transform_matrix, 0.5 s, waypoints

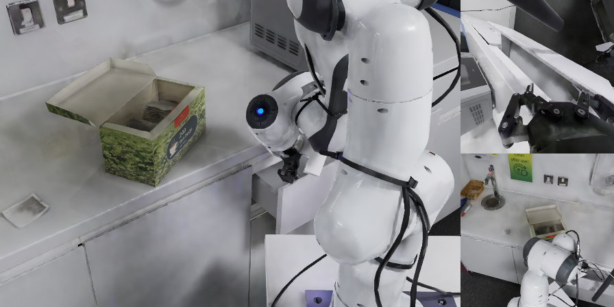R 469 68 -52, 56 -34 -76, -68 33 -65, 87. Camera -651 217 784, 81 2 -59, 3 -100 0
matrix: -0.470 -0.680 0.562 0.469 -0.881 0.332 -0.336 0.068 0.041 -0.654 -0.756 -0.052; gripper: 0.087

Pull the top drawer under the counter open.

matrix: -0.478 -0.685 0.550 0.428 -0.878 0.342 -0.336 0.033 0.042 -0.643 -0.764 -0.058
